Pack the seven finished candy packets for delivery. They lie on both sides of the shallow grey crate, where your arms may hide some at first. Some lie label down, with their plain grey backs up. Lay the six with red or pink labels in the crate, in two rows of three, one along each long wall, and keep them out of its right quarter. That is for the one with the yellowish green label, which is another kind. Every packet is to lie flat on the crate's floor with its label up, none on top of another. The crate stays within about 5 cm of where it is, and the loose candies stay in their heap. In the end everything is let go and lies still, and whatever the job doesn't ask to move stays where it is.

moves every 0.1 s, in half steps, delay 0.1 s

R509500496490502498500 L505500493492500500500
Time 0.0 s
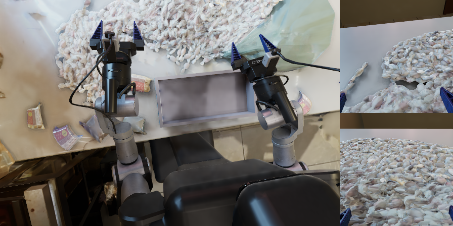C598 R582682296471529591595502530103e625672173 L471679306499526597600500501103e480677177

R518500491482502497500 L509500485482498499500
R535490486467504492500 L520494471466498497500
R551494479452506487500 L526492460452498497500e451478564
R557480478450506486500e552474632 L531482455448496496500e434464587
R560482473446506485500e552454640 L532488451445498500500
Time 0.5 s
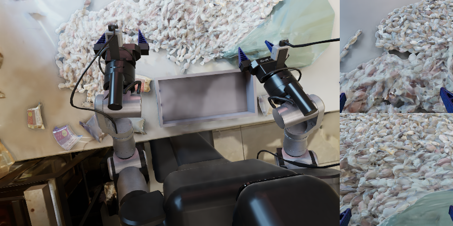C598 R590684290477559578597505525103e632669187 L475681298499556583600497504103e475673186

R562484461446506485500 L537486444443500499500
R564486453446508485500 L535490435442498497500e382390595
R563490437444508485500e609356580 L534490427443498497500e312326576
R568492423442506483500e608338553 L517502401432496503500e342298567
R567496415442506483500 L513500382428494504500e409314562
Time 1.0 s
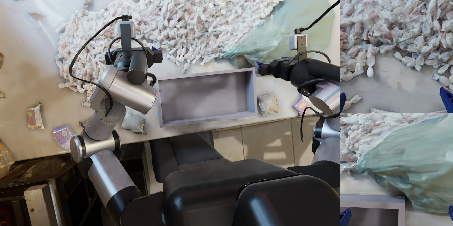C598 R605681275489593536598505517103e650647214 L487679282503588546600495505103e455652209

R563494416446508484500 L513494378428492504500e460350549
R546496440461506489500e524418513 L517492389436494502500e492396539
R532498463475504493500e513446507 L521494402445496500500
R514500482489502496500 L515496432461496501500
R505500497 L510496459475498501500e506472511
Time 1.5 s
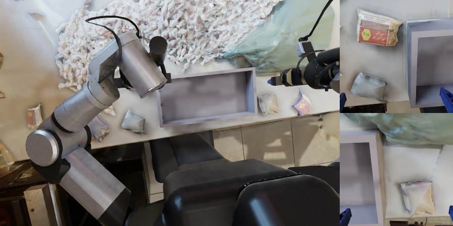C598 R617681259499600501599500511103e660624219 L493678253502600490599499511103e445622220

Re506478499 L504498480488500500500
Re506478499
hold
hold
hold
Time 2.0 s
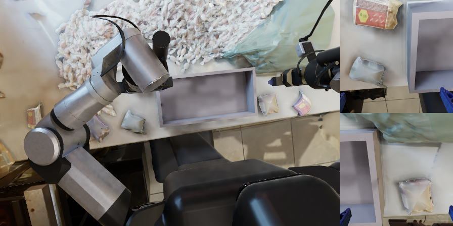C598 R617681259500600500599500511103e660621219 L493678249502598482599500511103e446619221

hold
hold
hold
hold
hold
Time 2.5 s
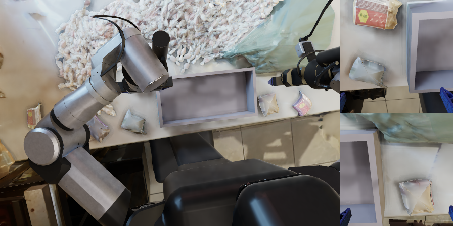C598 R617681259500600501599500511103e661621219 L493678249502598482599500511103e444619219

hold
L494510487502504500500
L490518476504508501500
L480540445508516500500
L470556423511522498500e440482433
L465566406510528500500e437474423
L462568401512530502500
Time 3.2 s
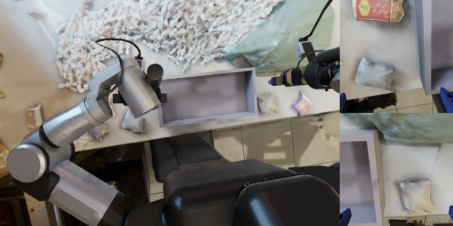C598 R617681259500600501599500511103e661621219 L489687237501599490600499499103e436618210

L466570400510528500500
L468568402508526500500
L477568420506520499500
L485566438502516498500
L493562464500508498500
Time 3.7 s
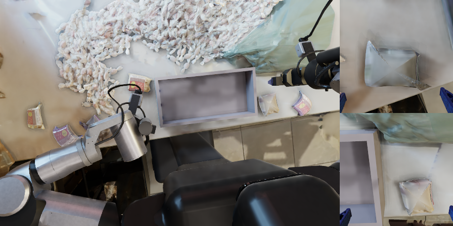C598 R617681259500600501599500511103e661621219 L480705217500600500597500476103e426617191

L498558481
L501542494
L501528496
L500514500
L500504498
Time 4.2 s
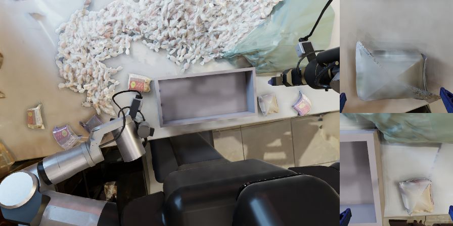C598 R617681259500600501599500511103e661621219 L480716213500600500597500474103e426622188

hold
hold
L502514500500504500500
L502526502500506500500
L500534498500506500500
L498538500
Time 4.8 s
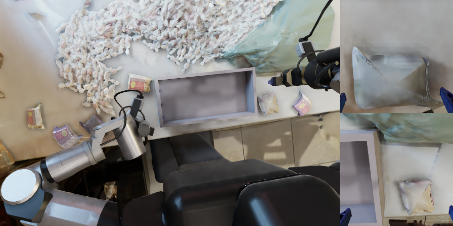C598 R617681259500600501599500511103e661621219 L480720214500600501596500471103e427625189

L498530498
L498518498
L500508498498502500460
L502504498498502500460
L502500500500500500460
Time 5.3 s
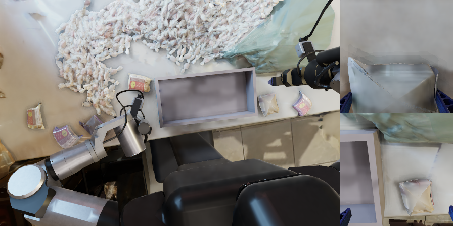C598 R617681259500600501599500511103e661621219 L479725214500600500595500470076e428628189

L500500500500500500460
L500500500500500500460
L500500500500500500460
L500484500
L500468500
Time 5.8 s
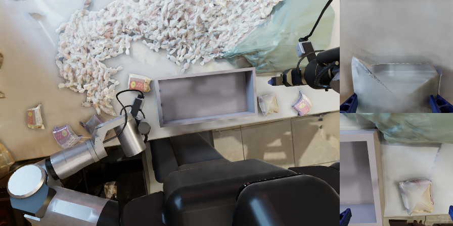C598 R617681259500600501599500511103e661621219 L479724213500600499595499470075e428626189

L500438510
L501416518
L502410543
L501414557
L498436551
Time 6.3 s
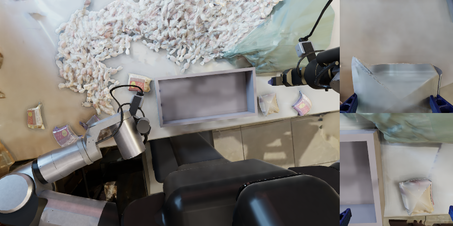C598 R617681259500600501599500511103e661621219 L480706218501600498595499470075e426618191

L497460536e502494511
L499482516e501504504
L501494506
hold
hold
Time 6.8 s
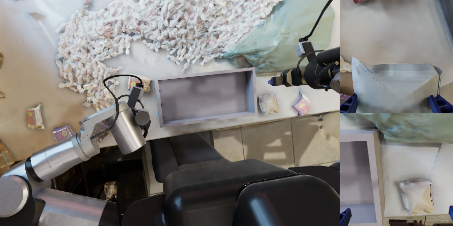C598 R617681259500600501599500511103e661621219 L480699224500600500595500470075e427615193

hold
R490500498497502507500 L509496504501502494490
R480500498493506513500 L521492508505504487490
R460498496487514526500e504486499 L543482520508506469490
R442494493483518537500e505484495 L560474528511510453490
R442494495480522541500 L564470537514510450490
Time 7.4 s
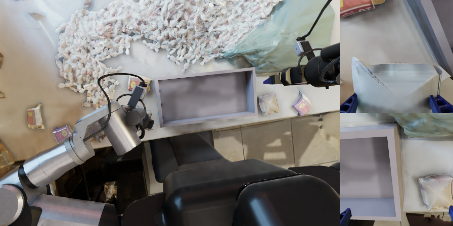C598 R610680257485599494599516505103e661620218 L487696226518598503592484464075e425612189

R434496493477524544500 L566470537514510448490
R430494493477524546500e502520488 L568470538513510445490
R432494493479522547500e503522484 L566472537512510447490
R438496492477524544500 L568470540512510447490
R432494493477524546500 L568470538513508445490
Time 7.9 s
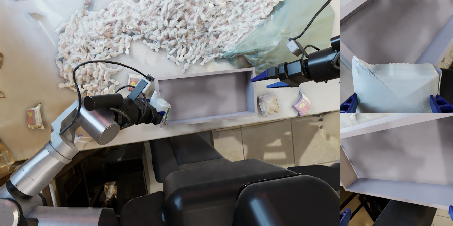C598 R590677255440578482579556476103e661627215 L509687236568573508565445448075e425616183

R432494495477524544500 L568470540513508445490
R430494493477524544500 L568470540510510447490e531616508
R432494493477522546500 L568470540511510445490e546624515
R434494493477522546500 L568468540513510443490
R432494493477524546500 L564470537512510449490
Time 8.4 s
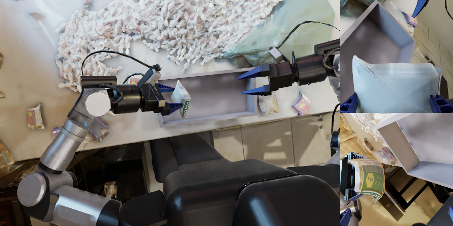C598 R571675253410541485543574449103e656644207 L528678245596528505524429434075e433641186

R432492491477524546500 L562470536509510451490
R436494492477522544500 L544478527507508465490
R440496493480520541500 L527488519504504478490e554548516
R458498494484514530500 L512494511502502490490e536532503
R474498497490510519500 L503498505
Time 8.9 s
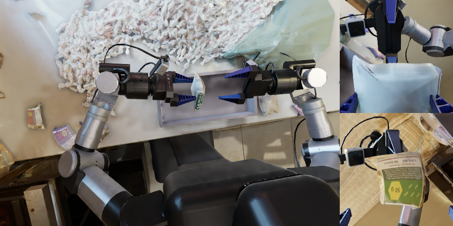C598 R557673251400506497506573432103e647658197 L538673251600501499500429429075e447657192

R488500500497506507500
R496502497
hold
hold
R488502500
R476502499
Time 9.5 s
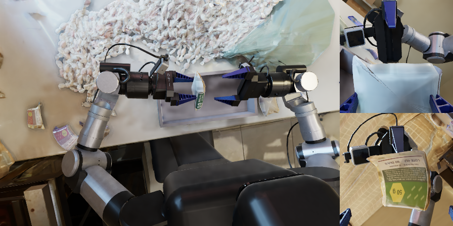C598 R554673251400501501500571430103e643662195 L538673251600500500500429429075e449659192

R448502496
R426502494
R424500492 Le514514492
R432498495 Le516516493
R454498497 L500496502
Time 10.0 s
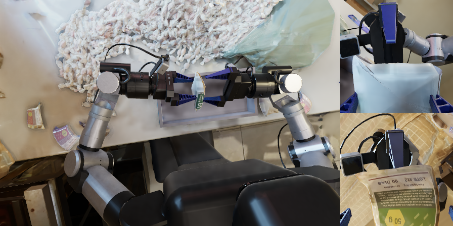C598 R538674251400501501500571429103e639665196 L538673251600500500500429429075e450660192

R470496496
R486500499500500502460
R494498499500498502460
R500500500500498500460
R500502498500498500460
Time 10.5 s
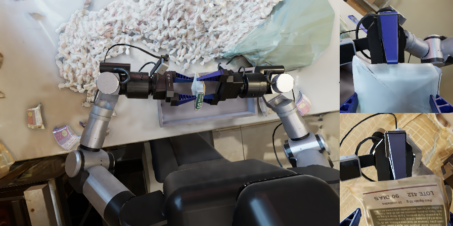C598 R534673251400500501499571429083e636667197 L538673251600501499500429429075e450660191

R501502496500500500460
R501502496500500498460
L500500502500498500529
L500500502500498500529
L500500500500500500523
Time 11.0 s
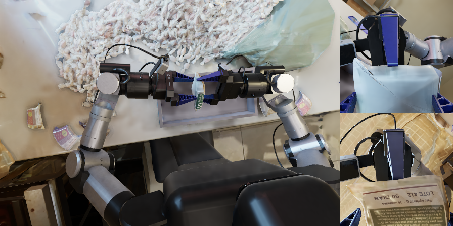C598 R534674250400500500500571430083e636667197 L538673251600500500500429429099e450660191

L500502498500500500505
hold
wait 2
L480502500
L459502500
R510504500497502493490 L424504504499498504500
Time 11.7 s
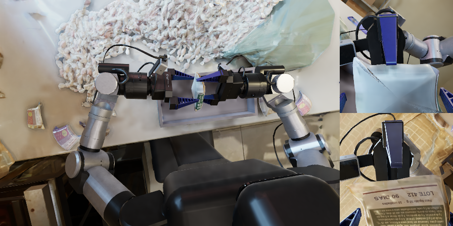C598 R534674250400500500500571430083e639665197 L534673251600500500500430429103e448659190

R520510500495506485490 L402506503497496507500e480488486
R541518498490512468490 L411520507491488525500e469480472
R558524495484516454490 L433530508489484539500
R569524491485516450490 L448532504489482547494
R569526489486516448490e579402501 L455538503486480550494
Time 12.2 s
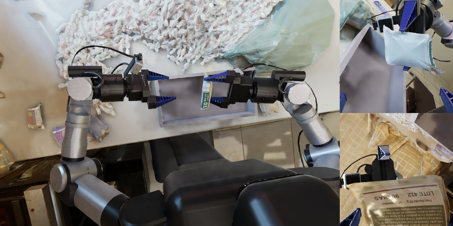C598 R544679250405528509511561421083e651654195 L515678252597522508522427436102e441653185

R571526491484516446490e566392515 L457538502486482550493
R569524493484516448490 L457538502486482552500
R571526493486516446490 L457536502486482552495
R569526491486514446490 L459534502488484553500
R569526489484514446490 L459536502488484553495
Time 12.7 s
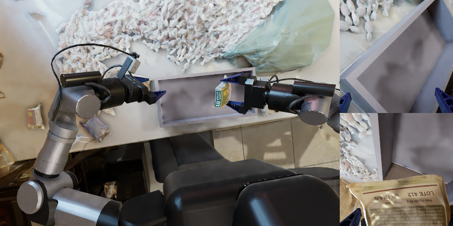C598 R566688248437576514521534408083e665627202 L501690254568571519570443457091e430636184

R571526493484516446490 L459534502486482550500e499470538
R570524495484516446490 L457534502486482550494e509486549
R570524495484516448490 L458532504486484550500
R562528498485514452490 L460534505486484550495
R559534499484514454490 L460534507486482550500
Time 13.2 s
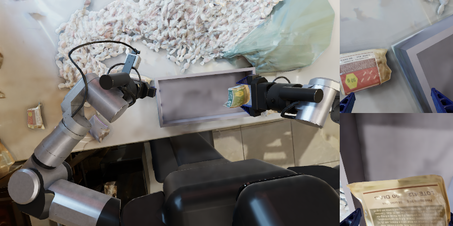C598 R584695246479598506517510402082e662622214 L490699255529594517594475477083e431630194

R541554500490510469490 L469540504489488539500
R524570501495504483490 L477546504493492527500
R515586495496502491490 L486554499495494515500
R507592495 L496556499497498506500
R503578494 L498544500
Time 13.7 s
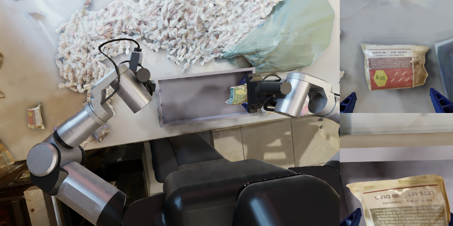C598 R592712247500600501512501401082e656633220 L484711256502599511599500487081e438635205

R503562494 L498528498
R502538498 L498512500
R501522496 L498506500
R498510502e495514495
R498504500
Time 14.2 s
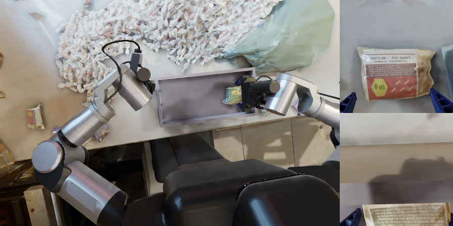C598 R593724246500600500512500401082e654639218 L483716256501599510599500487081e439638205

hold
hold
hold
hold
R500502502500500500514 L500512500
R500502502500500500510 L500526500
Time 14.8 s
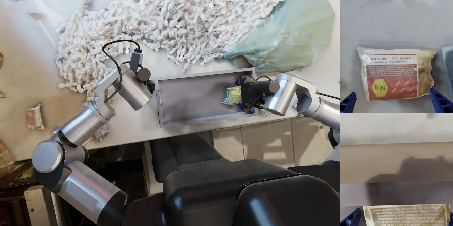C598 R593724246500600500512500401084e654640217 L483717256501599511599500487081e439638205

R500500500500500500507 L498540498
L498546500
R500482500 L498534498
R500462500 L498520498
R501424504 L500508502500500500460
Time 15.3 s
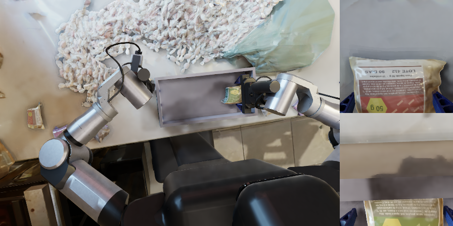C598 R593720245500600500511500401092e655637218 L483726256501599510599500487081e441642204

R503394505500502500500 L500504500500500500460
R514400521502514498500 L500500500500500500460
R524420533504524499500 L500500500500500500460
R542452545502540500500 L500500500500500500460
R556476556502554500500 L500500500500500500460
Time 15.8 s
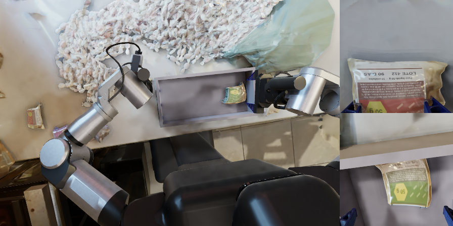C598 R598699251500600500493500400092e659626219 L483726256501599510599500487060e441642204

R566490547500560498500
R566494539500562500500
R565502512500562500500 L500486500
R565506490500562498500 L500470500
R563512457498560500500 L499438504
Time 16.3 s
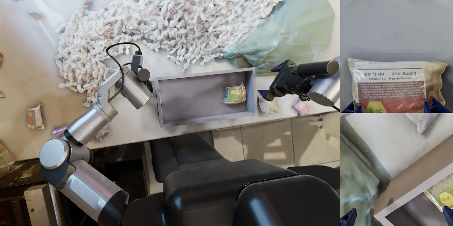C598 R613698258500600500444500417092e664617211 L483725255501600510599500487060e441641204

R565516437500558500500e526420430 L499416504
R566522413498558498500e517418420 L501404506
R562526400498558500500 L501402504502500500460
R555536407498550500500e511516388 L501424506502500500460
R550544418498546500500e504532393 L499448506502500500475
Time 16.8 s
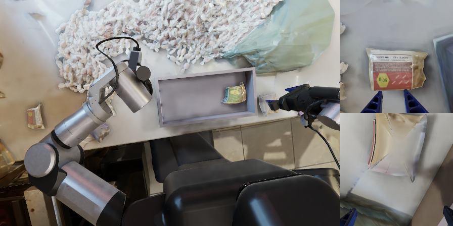C598 R628703241500600501410500456092e670605194 L483704255501600510599500487018e437633206

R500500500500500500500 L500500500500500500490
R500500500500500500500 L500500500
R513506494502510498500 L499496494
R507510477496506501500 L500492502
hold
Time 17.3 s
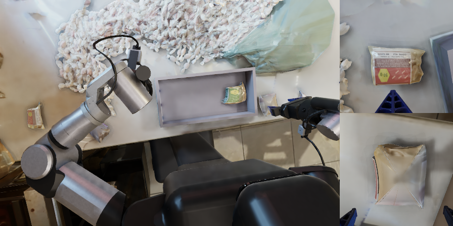C598 R632707235501600500406501467092e670608183 L483701255501600510599500487000e437631206

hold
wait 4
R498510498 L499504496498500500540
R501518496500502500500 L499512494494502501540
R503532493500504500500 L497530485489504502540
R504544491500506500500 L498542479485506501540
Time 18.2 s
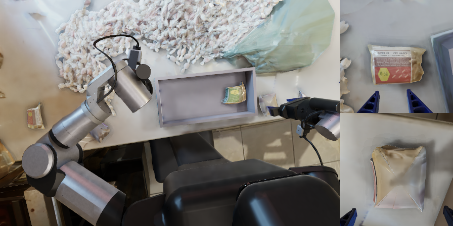C598 R632709235500600501405500468092e670609183 L483702254501600507599500486038e438631207

R500538488 L496554481487506502539e507506505
R500526492 L496560487492502500523e507510503
R500514498 L497546493496500501507
R500504500 L498536498
L498520498
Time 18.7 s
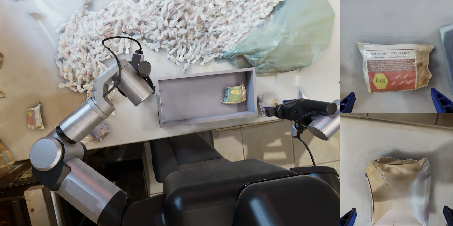C598 R633716233500600500405500470092e670612183 L483714252500600500599500483083e440634208

L498508498
hold
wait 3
L500514500
L500526500
L500542498
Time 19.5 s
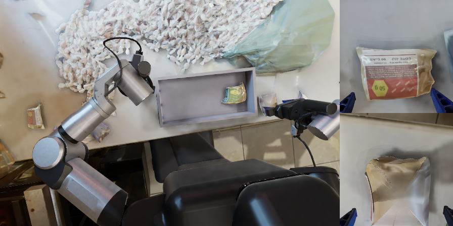C598 R632716233500600501405500470092e670612183 L483718252500600500599500483083e441637208

L500552500
L499542496
L497526495
L498510500500500500460
L500504500500500500460
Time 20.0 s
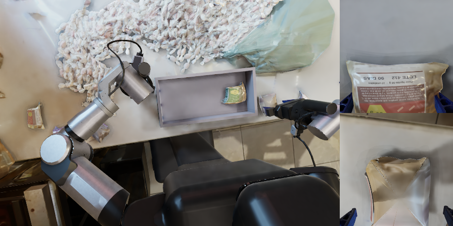C598 R633716233500600501404500470092e670612183 L483726252500600500599500483076e442640207

L500500500500500500460
L500500500500500500460
L500500500500500500460
L500500500500500500460
hold
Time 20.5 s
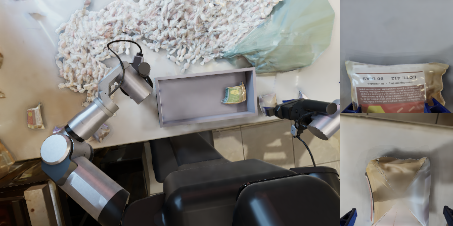C598 R633716233500600501405500470092e670612183 L483727252500600500599500483059e442640207

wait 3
L500484500
L500466500
L500428502
L502402502
L506394511
L512398512502500500490
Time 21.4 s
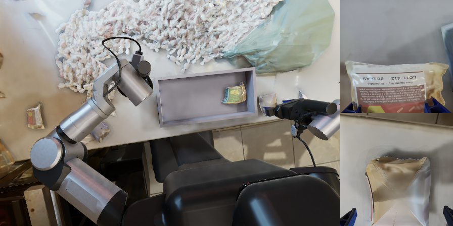C598 R633716233500600501405500470092e670612183 L483711251500600499599500483060e441634209

L540454526503492505490
L568508540502486509490
L588534531498486508490e578514570
L587536533500484510490e585506567
L588512509500484512490
